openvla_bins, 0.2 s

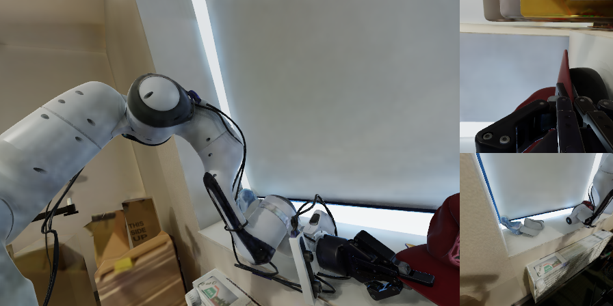R 304 202 295, 50 -16 -85, 26 96 -3, 4. Camera 340, -25 -97 2

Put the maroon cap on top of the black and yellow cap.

128 127 127 127 129 126 52
